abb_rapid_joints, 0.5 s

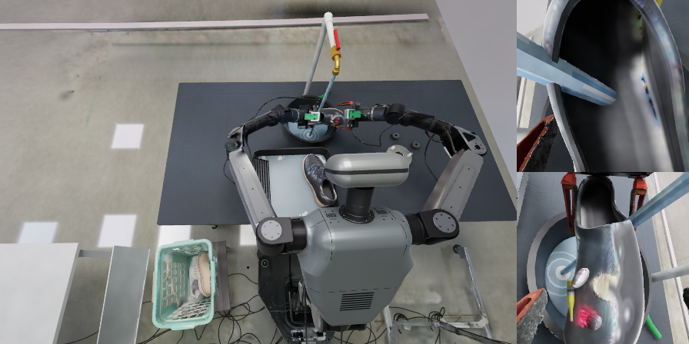R joints 36 132 -73 -6 -33 -42, 542 -130 257, 41 71 -58, 84 -4 54, 90. L joints -30 159 -99 -1 32 57, 582 -16 187, 29 -73 -62, -85 10 -52, 73. Camera -67 288 1166, 36 -2 -93, -6 -100 0
T_ROB_R: MoveAbsJ [35.7,131.6,-73.0,-6.0,-32.5,-41.6], vmax, fine, tool0;
T_ROB_R: g_MoveTo 90.2;
T_ROB_L: MoveAbsJ [-29.9,159.0,-99.5,-1.4,32.1,56.6], vmax, fine, tool0;
T_ROB_L: g_MoveTo 72.6;

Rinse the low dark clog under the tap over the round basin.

T_ROB_R: MoveAbsJ [33.2,135.9,-77.2,-6.1,-30.7,-44.0], vmax, fine, tool0;
T_ROB_R: g_MoveTo 91.0;
T_ROB_L: g_MoveTo 32.1;
